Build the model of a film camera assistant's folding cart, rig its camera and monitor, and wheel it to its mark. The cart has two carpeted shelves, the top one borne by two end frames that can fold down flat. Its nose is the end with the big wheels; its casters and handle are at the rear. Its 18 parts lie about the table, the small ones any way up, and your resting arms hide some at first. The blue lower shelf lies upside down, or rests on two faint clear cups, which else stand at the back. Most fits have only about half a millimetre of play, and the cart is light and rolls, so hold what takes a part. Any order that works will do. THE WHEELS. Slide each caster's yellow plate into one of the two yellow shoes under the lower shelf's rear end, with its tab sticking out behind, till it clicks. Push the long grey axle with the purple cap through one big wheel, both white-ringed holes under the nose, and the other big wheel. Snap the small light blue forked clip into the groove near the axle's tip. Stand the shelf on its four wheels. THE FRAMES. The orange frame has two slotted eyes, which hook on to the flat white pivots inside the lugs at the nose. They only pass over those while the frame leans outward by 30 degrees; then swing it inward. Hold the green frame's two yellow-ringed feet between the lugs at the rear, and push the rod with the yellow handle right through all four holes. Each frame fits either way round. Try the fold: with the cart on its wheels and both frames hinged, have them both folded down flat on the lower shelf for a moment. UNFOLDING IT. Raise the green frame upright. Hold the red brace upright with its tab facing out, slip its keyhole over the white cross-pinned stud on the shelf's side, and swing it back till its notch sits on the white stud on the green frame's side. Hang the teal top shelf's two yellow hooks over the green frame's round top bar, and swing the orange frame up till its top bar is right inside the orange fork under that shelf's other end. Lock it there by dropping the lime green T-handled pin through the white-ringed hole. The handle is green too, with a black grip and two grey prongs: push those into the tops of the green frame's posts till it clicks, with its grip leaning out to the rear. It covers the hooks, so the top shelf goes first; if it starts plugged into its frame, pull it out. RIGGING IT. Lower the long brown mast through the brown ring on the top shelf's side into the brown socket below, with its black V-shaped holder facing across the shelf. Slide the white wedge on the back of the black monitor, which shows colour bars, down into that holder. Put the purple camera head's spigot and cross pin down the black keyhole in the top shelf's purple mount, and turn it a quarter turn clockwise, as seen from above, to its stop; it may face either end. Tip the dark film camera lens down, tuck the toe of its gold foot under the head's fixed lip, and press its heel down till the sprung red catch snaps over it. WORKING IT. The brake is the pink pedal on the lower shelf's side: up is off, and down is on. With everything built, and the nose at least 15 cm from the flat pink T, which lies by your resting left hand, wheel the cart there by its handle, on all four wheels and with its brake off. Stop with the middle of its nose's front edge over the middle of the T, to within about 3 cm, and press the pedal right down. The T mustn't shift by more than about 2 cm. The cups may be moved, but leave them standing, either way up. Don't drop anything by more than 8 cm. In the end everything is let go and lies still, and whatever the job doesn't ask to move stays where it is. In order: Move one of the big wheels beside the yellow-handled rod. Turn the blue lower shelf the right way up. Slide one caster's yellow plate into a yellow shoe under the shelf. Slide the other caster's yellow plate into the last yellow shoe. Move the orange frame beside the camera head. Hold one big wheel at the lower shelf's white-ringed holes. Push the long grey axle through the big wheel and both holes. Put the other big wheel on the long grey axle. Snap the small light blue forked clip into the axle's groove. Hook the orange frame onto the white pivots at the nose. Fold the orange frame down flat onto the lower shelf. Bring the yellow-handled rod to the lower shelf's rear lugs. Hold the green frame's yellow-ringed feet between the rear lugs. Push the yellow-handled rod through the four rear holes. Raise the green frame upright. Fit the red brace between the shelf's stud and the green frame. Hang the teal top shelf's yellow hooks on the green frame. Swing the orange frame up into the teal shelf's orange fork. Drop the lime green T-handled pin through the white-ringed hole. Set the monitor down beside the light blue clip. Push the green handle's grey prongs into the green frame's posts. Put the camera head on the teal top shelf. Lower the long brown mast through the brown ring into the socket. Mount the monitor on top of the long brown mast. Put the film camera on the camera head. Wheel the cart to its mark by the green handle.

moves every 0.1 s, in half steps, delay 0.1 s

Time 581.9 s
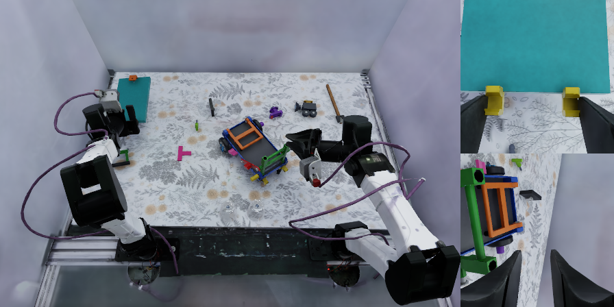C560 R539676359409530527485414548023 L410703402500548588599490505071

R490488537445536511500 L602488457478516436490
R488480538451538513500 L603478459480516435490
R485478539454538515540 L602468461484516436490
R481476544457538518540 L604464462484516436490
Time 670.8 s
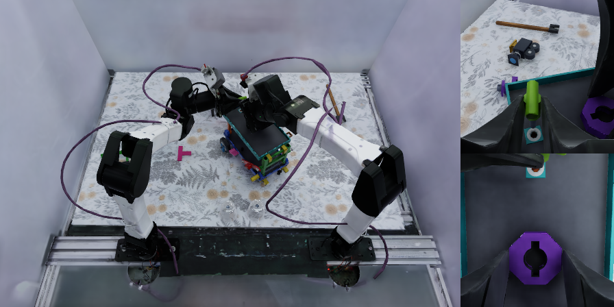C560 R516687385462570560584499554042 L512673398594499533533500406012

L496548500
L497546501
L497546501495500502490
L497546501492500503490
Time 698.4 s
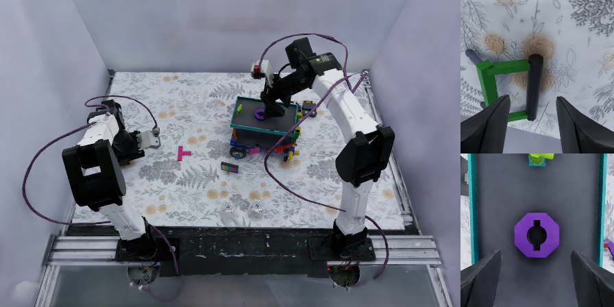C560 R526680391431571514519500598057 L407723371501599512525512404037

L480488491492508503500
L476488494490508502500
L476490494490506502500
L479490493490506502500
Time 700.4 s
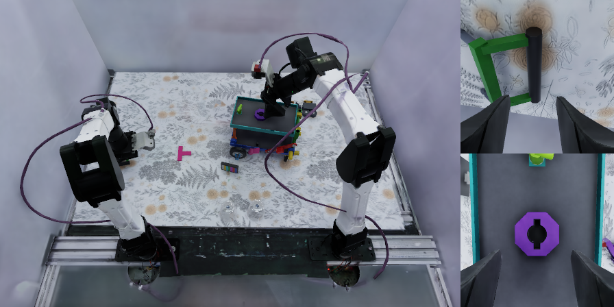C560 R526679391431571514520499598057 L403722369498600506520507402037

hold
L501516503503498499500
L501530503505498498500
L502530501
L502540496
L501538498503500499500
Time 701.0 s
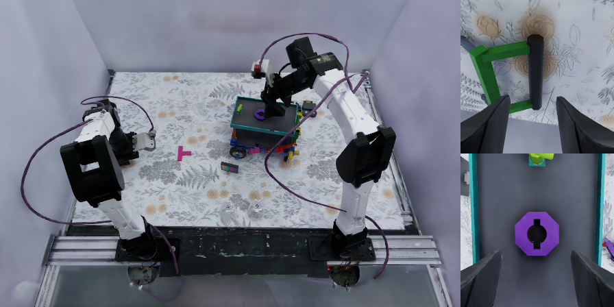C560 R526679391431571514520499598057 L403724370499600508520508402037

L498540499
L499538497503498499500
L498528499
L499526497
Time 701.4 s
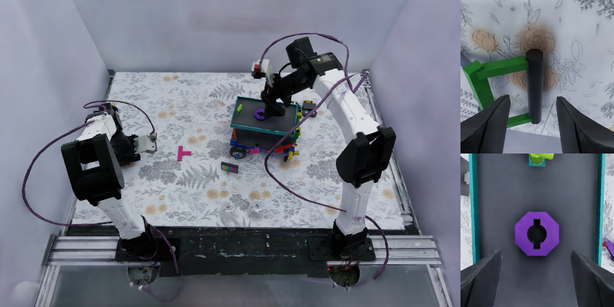C560 R526679391431571514520499598057 L403728370499600509520509402037

L499526497
L500530496
L501532494
L501524494
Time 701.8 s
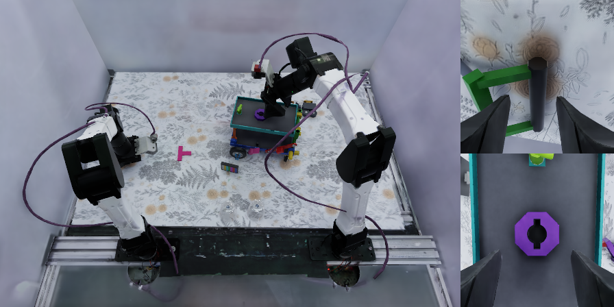C560 R526679391431571514520499598057 L403731371499600510520510403037

L501518494
L501514494
L501512492
L502512490
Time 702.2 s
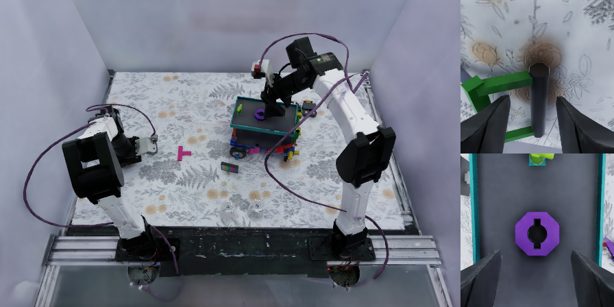C560 R526680391431571514520499598057 L403731371499599510520510403037

L502512490
L501510492
L500506496
hold
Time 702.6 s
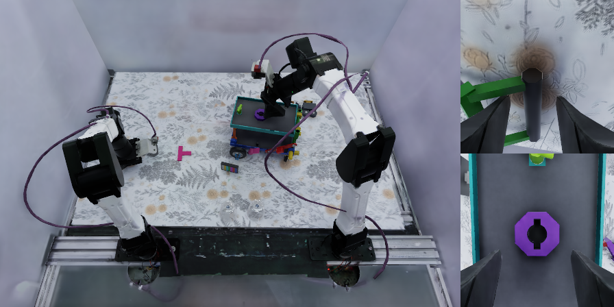C560 R526680391431571514520499598057 L403733370500600509520509403037

hold
hold
L500500500500500500462
L500500500500500500462
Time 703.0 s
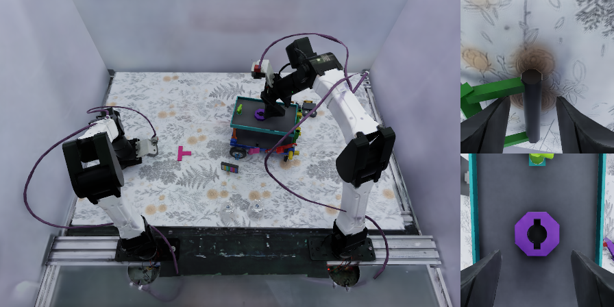C560 R526680391431571514520499598057 L403733370499600510520509403024

L500500500500500500475
L501500498500500500487
L501500498500500500487
L501500498500500500487
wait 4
L501482498
L501462498
L519440497511492496490
L537416501521482492490
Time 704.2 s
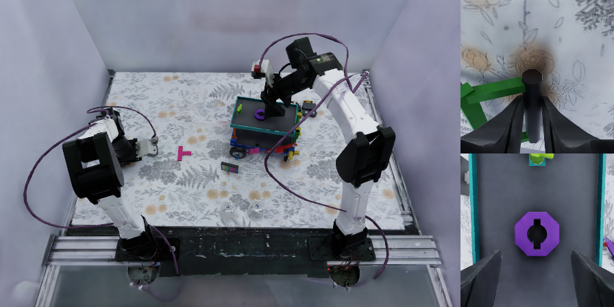C560 R526680391431571514520499598057 L404732369500600509521508403013

L554406506533472488490
L569414506538466484490
L581434500536464478490
L583444503534462476490
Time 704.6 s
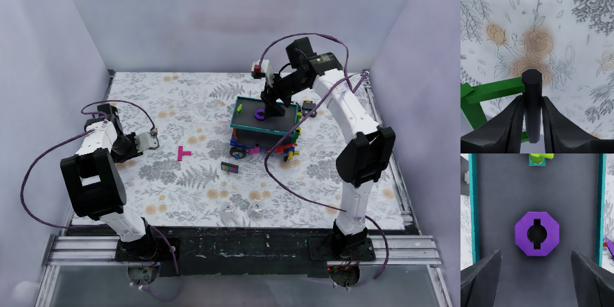C560 R526680391431571514520499598057 L411720368503597524535522409013

L580442511538462473490
L580436517541462472490
L579432519540462467490
L580432522542464464490
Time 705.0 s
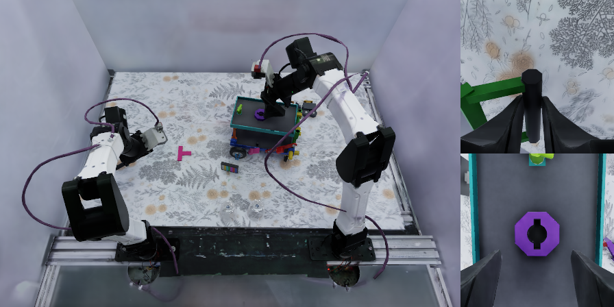C560 R526680391431571514520499598057 L422713367508591540552530420013

L580432522539466460490
L581432520538470458490
L583428521538472453490
L583426521537474451490
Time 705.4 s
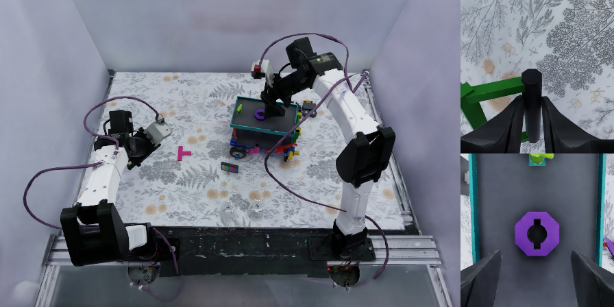C560 R526680391431571514520499598057 L433706368516582555569530434013

R499482497504500502480 L585426519534478447490
R500464496506500502480 L586424522532480446490
R498434490511500505485 L580426522529484447490
R496406489517500507500 L575430519528488451490
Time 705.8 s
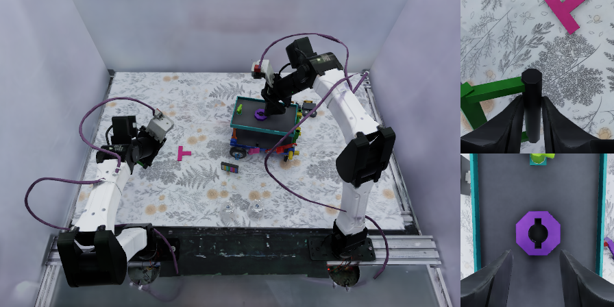C560 R526678391431571515520499598038 L444698367527570566581520445013

R495398487518500508500 L566432520525490456490
R492400468513506516500 L566432520523492458490
R487406449508510523500 L566428520524494456490
R482414440502512525500 L562432518522496459490
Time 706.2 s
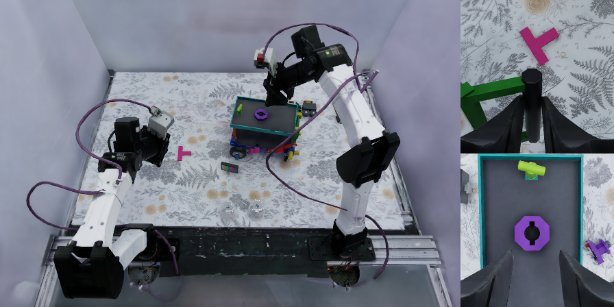C560 R526666390429567521523494597038 L452693368536561571586507450013

R472416429500516535500 L567426516522498453490
R460424426498518545500 L574418515522500449490
R456448420489522550500 L581412513523504442490
R454450426490524554500 L587406511522506440490
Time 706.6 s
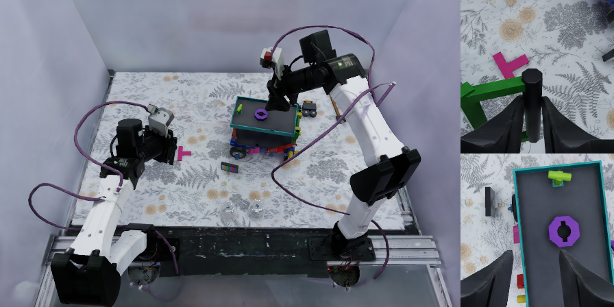C560 R524660378423559525533502594038 L460688367546549574587491452013

R451448433491526557500 L587402510521508437490
R451450437491526557500 L590400508519510436490
R451454437490526559500 L588398508516512437490
R453456438491528557500 L587396505516514437490
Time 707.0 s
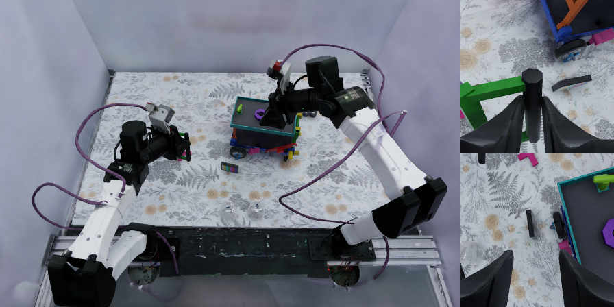C560 R519659365416544531542519588038 L471681367559534573580469449013

R456470440490528554500 L585394504514518438490
R460478441490530552500 L583396503511520439490
R468492462497524542500 L582398501508524440490
R476502481503518529500 L583396499508526440490
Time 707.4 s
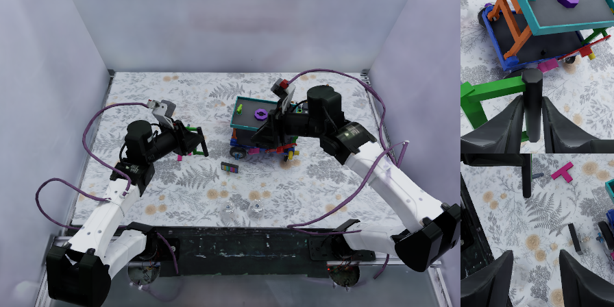C560 R514662352412531536546536581038 L482673367571518568566449445014

R484488506508514521500 L581396494508528442490
R489482515511510516500 L575400493508526447490
R493474512510508511500 L559408490510522456490
R494474508510506511500 L548414490510520461490
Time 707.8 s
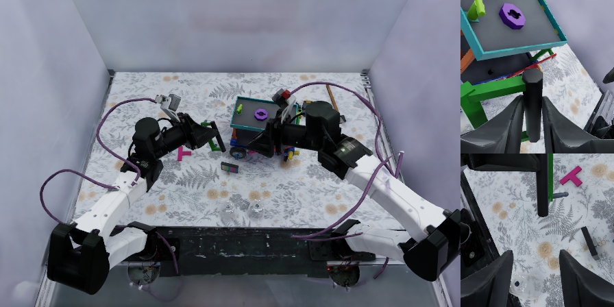C560 R512663352412527540547539579038 L492666367581504559546433442014

R496478505509504508500 L541420491512516466490
R496480505509502508500 L538426493511516470490
R497482503508502506500 L534432491511514474490
R497486501507500505500 L528434490512512477490
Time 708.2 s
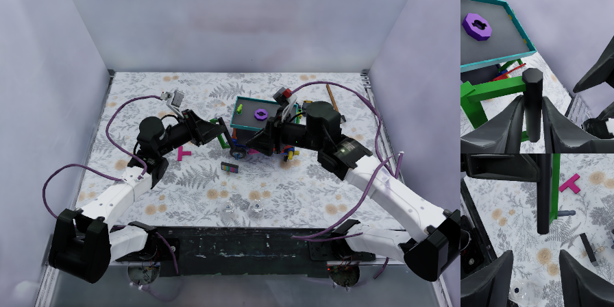C560 R512661353412524541548539579038 L496662367584496553534427441014

R498492499 L521436492515508480490
L520436494515506480490
L522438494514506482490
L524440495512508481490
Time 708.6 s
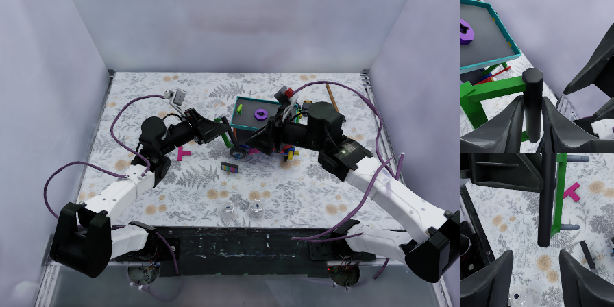C560 R511660353412521542547538580038 L499660366586492551528425440014

L521442496514506482490
L515442496515504485490
L511442496516502487490
L509444495518502488490
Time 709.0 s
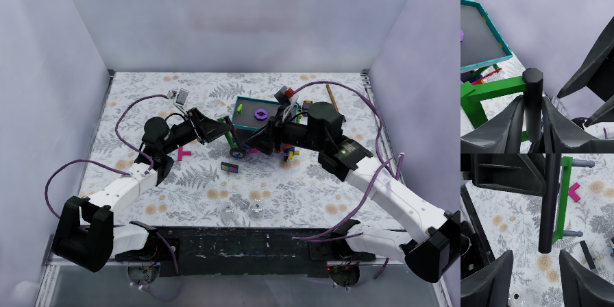C560 R511660353412521542547538580038 L500660366587490549524423441014

L508446497517502490490
L508448497517502490490
L507454499515500491490
L504462500511500494490
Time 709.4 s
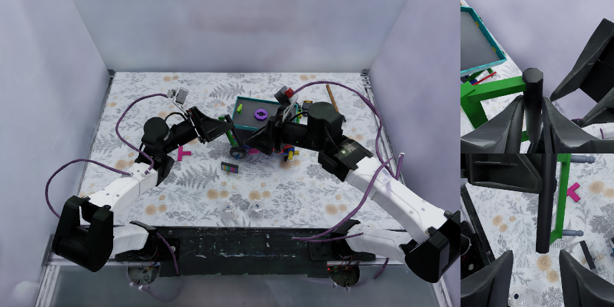C560 R511660353412521542547538580038 L501656365587485547521425437014

L502478501506498496490
L499492502
hold
L498504504
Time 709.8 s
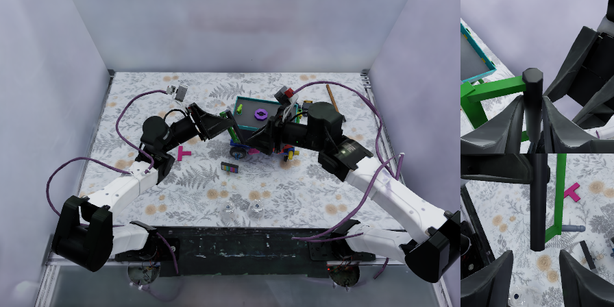C560 R511660353412521542547538580038 L501653365587482546520427434014

L498502504
L499504502
hold
hold
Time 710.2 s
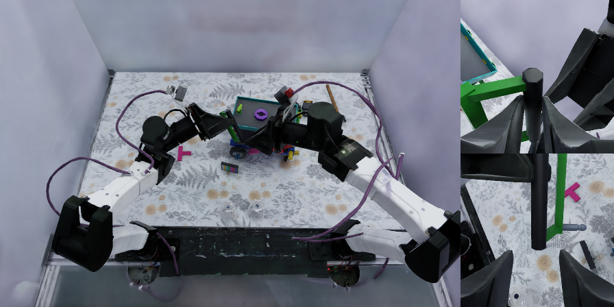C560 R512660353412521542547538580038 L501652365586482547520427435014

L498504499
L498504499
hold
hold
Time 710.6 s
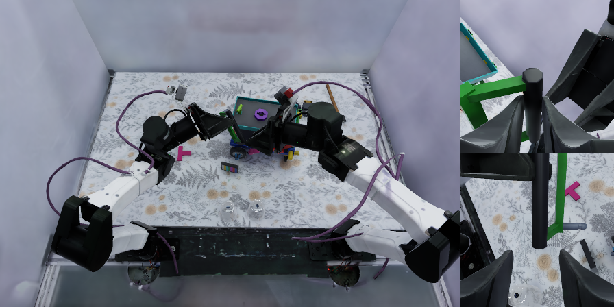C560 R512660352412522542547538580038 L501653366586482547520427435014

hold
hold
hold
hold
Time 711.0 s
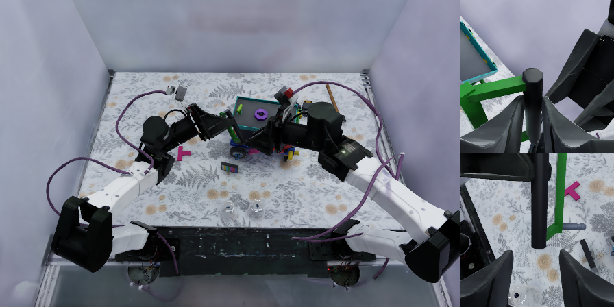C560 R512660352412522542547538580038 L501653365586483547521427435013

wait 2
R486506507
R475512513499500502500
R475512513
R471506516
R474496515503502508500
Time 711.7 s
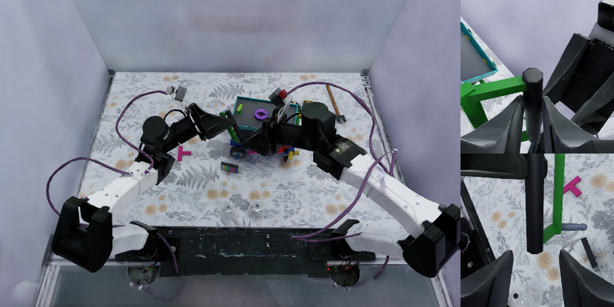C560 R509664354412525541548539579038 L501653365586483547521427435013

R472490514505502509500
R472490514505502509500
R480488511506502507500
R482486512504502506500
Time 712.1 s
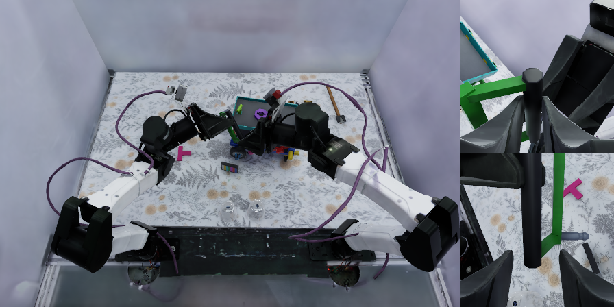C560 R506665355412524541547540579038 L501653365586483547521427435013

R482486512504500506500
R477486512504500506500
R477484512506500507500
R482476507508500508500
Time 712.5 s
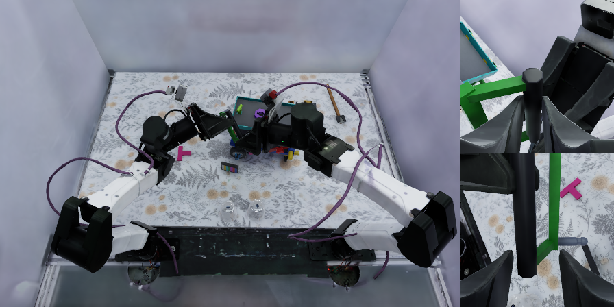C560 R504668356412526541548540578038 L501653365586483547521427435013

R486468507507500509500
R489468506507500509500
R491470507507500509500
R491470505508500508500
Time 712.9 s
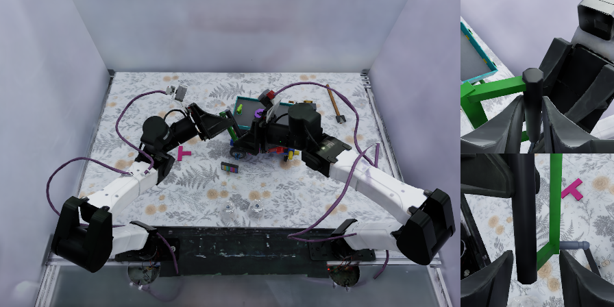C560 R503668356412525541548540578038 L501653365586483547521427435013

R491470505508500508500
R492474503506500507500
R494476504504500506500
R497480503
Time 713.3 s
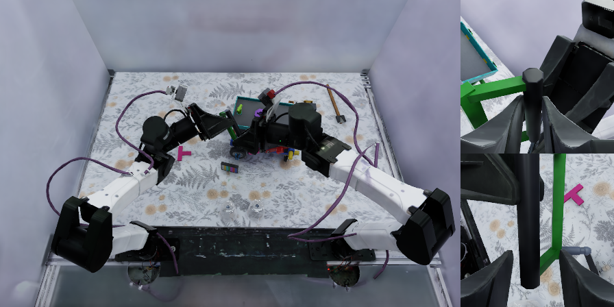C560 R503666356412522541547540579038 L501653365586483547521426435013

R497484503
R499492502
hold
hold
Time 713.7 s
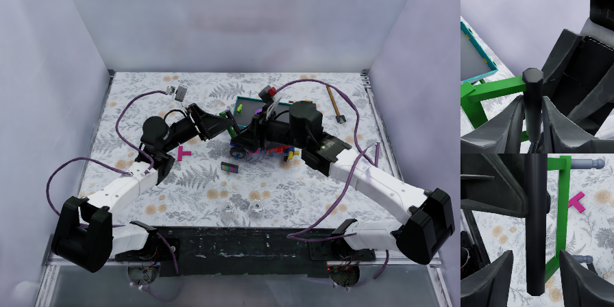C560 R502664357411520541546540579038 L501653365586483547521426435013

hold
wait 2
R500502500501500498462
R501502498501500498462
R500502500501500498476
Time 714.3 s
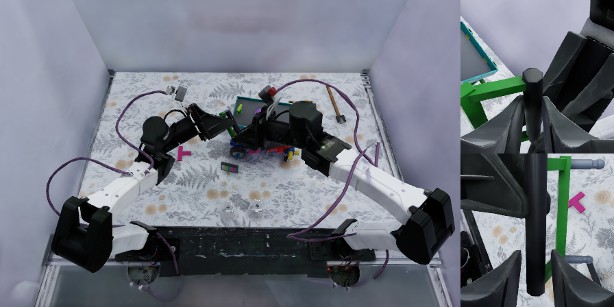C560 R502664357411520542546540579014 L501653365586483547520426436014

R501502498501500498487
R501502498500500500487
R501502498500500500487
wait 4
L500500500500500500518
L500500500500502500518
L500500500500500500517
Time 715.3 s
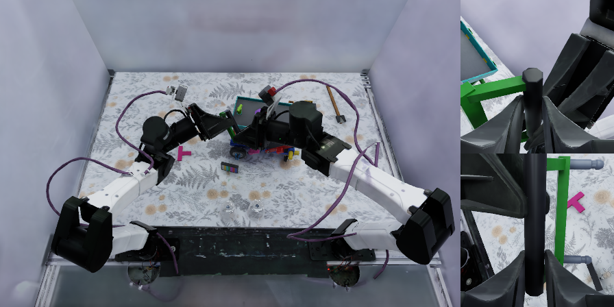C560 R502664357411520542546540579014 L501653365586483547520426436029

hold
hold
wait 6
L491502496
L481504489
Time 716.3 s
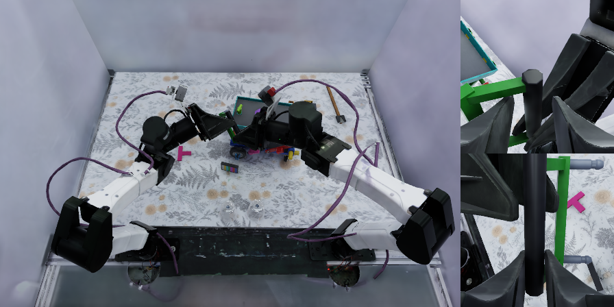C560 R502664357411520542546540579014 L501653365586483547520426436031

L463512484
L447512481498502499500
L445526507486506496500
L452540530474512495500
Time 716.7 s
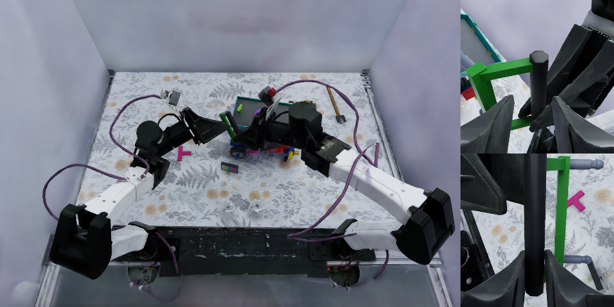C560 R502664357411520542546540579014 L494655364586483548521426437031

L470540533474512495500
L476550540467516495500
L478542541468516493500
L478532541475514493500
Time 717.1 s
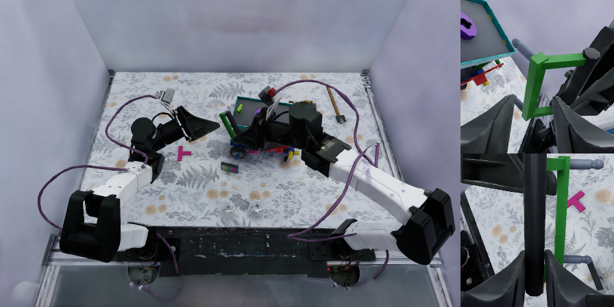C560 R502664357411520542546540579014 L490665370588490546516415449031

R515498506 L483534549473514493500
R528498512 L491528551475514492500
R531496514 L495524548480514491500
R547496516497500501490 L500536550475512492500
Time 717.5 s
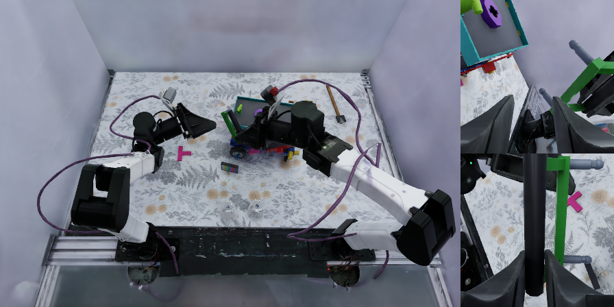C560 R505663359412519544548540578014 L488674379590495543512407464031

R559500515492498503490 L505542550475512492500
R567504516489498504490 L510542552477510492500
R562506512481498509490 L518550554477510492500
R549508504476498516490 L526552551477508492500
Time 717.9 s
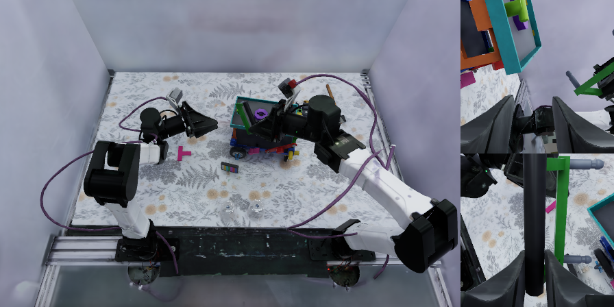C560 R516661364414517548550542576014 L489684386592498539507403479031

R538510499470498520490 L531550548479510493500
R533506499467500525490 L537554546479510493500
R532494503470502529490 L544554545479510493500
R526488500475500528490 L540546539481510494500
